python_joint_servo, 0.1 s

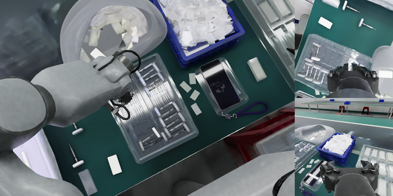R joints 83 -73 -86 115 5 -29 -79, 300 -449 216, 75 34 -57, 41 -91 0, 89. L joints 129 81 -59 -101 70 -32 -1, 401 75 102, 0 0 -100, 92 38 -1, 14. Camera 170 102 1144, 18 -9 -98, -46 -89 0
right.servo_j([1.455, -1.268, -1.502, 2.011, 0.091, -0.499, -1.384])
right.gripper.move(0.089)
left.servo_j([2.252, 1.413, -1.027, -1.764, 1.218, -0.567, -0.012])
left.gripper.move(0.014)

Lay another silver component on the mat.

left.servo_j([2.269, 1.440, -1.016, -1.733, 1.323, -0.549, -0.083])
